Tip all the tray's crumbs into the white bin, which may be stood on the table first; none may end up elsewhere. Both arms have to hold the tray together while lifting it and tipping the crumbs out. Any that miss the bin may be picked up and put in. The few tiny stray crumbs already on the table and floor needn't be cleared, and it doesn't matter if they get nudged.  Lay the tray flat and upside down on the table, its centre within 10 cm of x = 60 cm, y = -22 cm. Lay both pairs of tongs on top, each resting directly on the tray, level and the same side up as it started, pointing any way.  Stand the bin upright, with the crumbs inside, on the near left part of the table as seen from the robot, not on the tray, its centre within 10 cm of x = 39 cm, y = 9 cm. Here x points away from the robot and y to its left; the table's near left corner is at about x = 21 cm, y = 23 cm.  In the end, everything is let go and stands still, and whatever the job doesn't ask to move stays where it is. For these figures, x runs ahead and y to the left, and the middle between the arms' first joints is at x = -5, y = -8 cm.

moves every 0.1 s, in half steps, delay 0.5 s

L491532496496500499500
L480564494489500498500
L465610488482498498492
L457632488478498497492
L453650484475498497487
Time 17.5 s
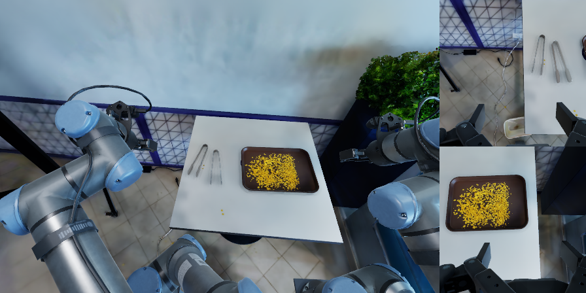C549 R616637357504588547600498495087 L433635364502587549600500496087

L453652484473498496494
L451652483473498496489
L451652483473498496494
L454652483475498497489
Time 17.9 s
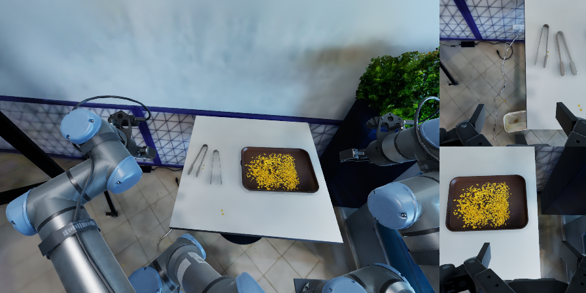C549 R616637357504588547600498495087 L428652362503591540600498496080

L456652482475498497495
L460652480476498496489
L463654479476498496494
L467654477478498497489
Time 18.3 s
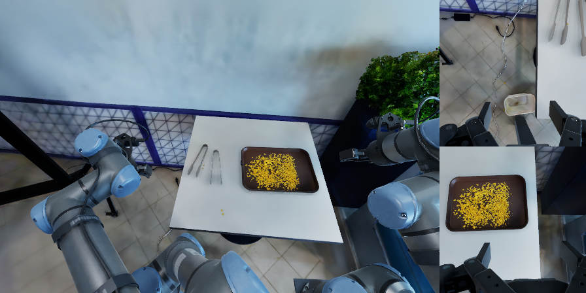C549 R616637357504588547600498495087 L419679359505597525600495498068

L471654478478498497495
L477654474480498498493
L479654474480498498500
L483654471481498496500
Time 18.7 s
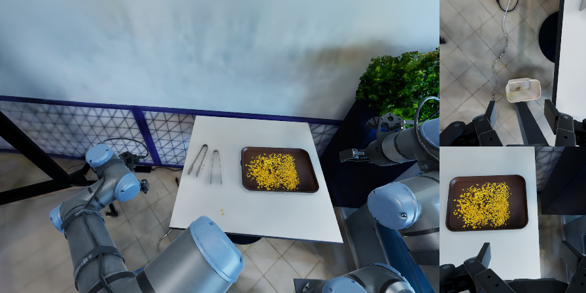C549 R616637357504588547600498495087 L412708356507599510600493500057

L488654472481498496500
L494656469482498498500
L497656469482500498500
L501656467483500496500
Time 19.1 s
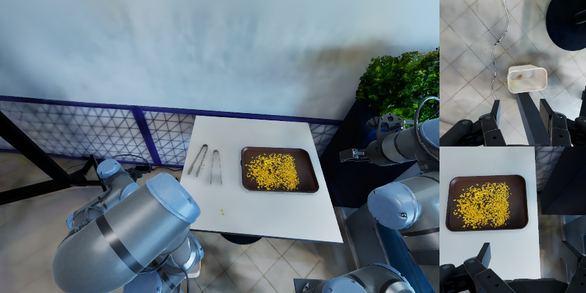C549 R616637357504588547600498495087 L407736352508600496600492502050

L503654468485500497500
L505654467486498500500
L507656466486498500500
L508656467485498497500
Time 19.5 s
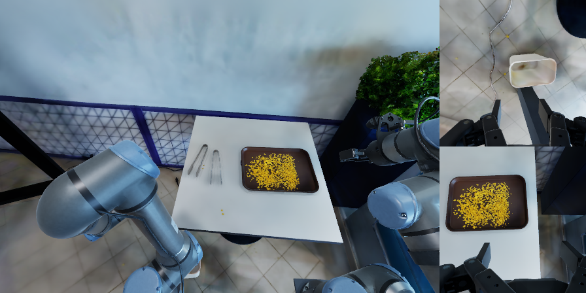C549 R616637357504588547600498495087 L405764346510598485599490504050

L508656467485500497500
L507656466485498497500
L508656464484498499500
L509654465485498497500
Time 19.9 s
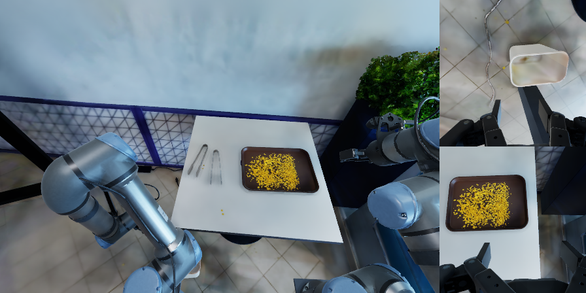C549 R616637357504588547600498495087 L406793340511596476599490506050

L508652467487500498500
L508630471488500499500
L504606476490500500500
L504556488
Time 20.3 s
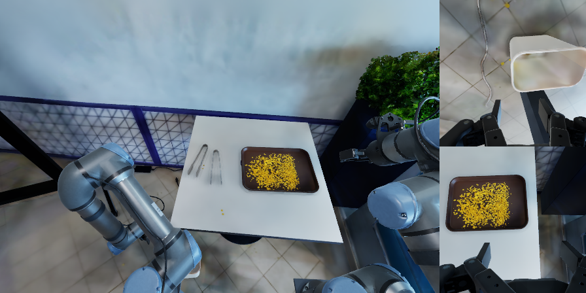C549 R616637357504588547600498495087 L408821334513593467599488508050

L503524495
hold
hold
hold
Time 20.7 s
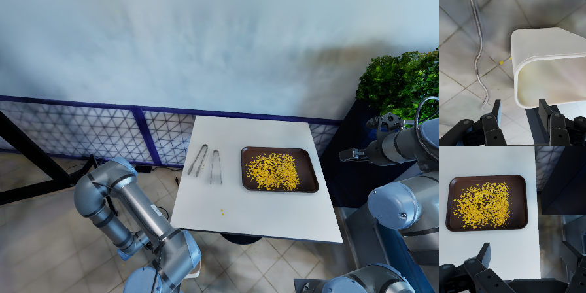C549 R616637357504588547600498495087 L409846329514590460599489509050

L504520488
L509540477
L513562463501498498500
L516570460
L513570463
L512564469
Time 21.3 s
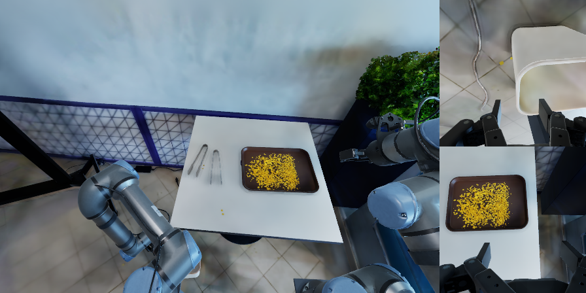C549 R616637357504588547600498495087 L409849328514590459599489509050

L508554474
L509550477
L505528486498500499460
L502510494498500499460
